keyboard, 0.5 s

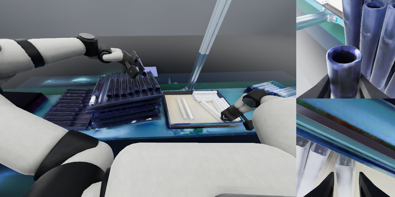R 491 527 335, 5 98 18, -89 13 -44, 28. L -36 266 466, 64 70 31, -69 70 -18, 29. Base. Camera 597, 0 72 69, 100 0 0

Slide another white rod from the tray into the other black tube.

R> d1 f4 s1 x1 L> x12
